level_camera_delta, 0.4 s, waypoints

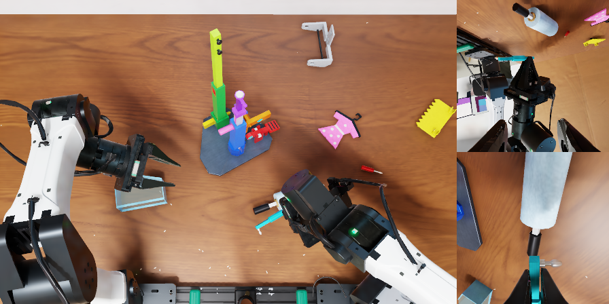R 129 791 153, -23 92 33, 44 40 -80, 6. L -110 696 203, 85 51 -11, 23 -19 96, 34. Camera 909, 0 94 33, 100 0 0

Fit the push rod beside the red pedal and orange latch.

R463418541548485525494 L519464495555529513499
